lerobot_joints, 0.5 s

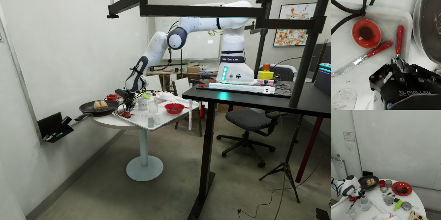R joints 19 93 -12 -57 25 162 99, 723 118 24, 25 1 -97, 95 -17 24, 16. Camera -173 1008 473, 49 -80 -35, -86 -52 -1
{"j1.pos": 19.0, "j2.pos": 93.0, "j3.pos": -11.9, "j4.pos": -56.8, "j5.pos": 25.0, "j6.pos": 162.1, "j7.pos": 99.0, "grip.pos": 19}

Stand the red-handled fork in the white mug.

{"j1.pos": 18.8, "j2.pos": 94.7, "j3.pos": -12.3, "j4.pos": -54.2, "j5.pos": 24.5, "j6.pos": 161.4, "j7.pos": 99.7, "grip.pos": 18}
